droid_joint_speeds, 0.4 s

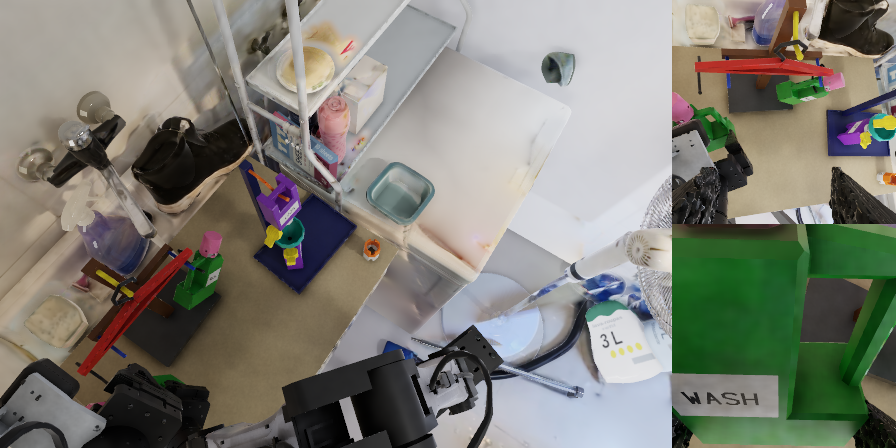R joints 72 118 69 -8 35 18, 235 260 207, 69 23 -69, 56 -77 31, 77. L joints 29 57 87 -81 20 2, 207 201 512, 67 -1 -74, 25 -94 24, 55. Camera 71 30 987, 32 -23 -92, -58 -81 0

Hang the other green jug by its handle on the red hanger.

[0.00, 0.01, 0.00, 0.01, 0.00, -0.01, 0.62, 0.00, 0.00, 0.00, 0.00, 0.00, 0.00, 0.40]
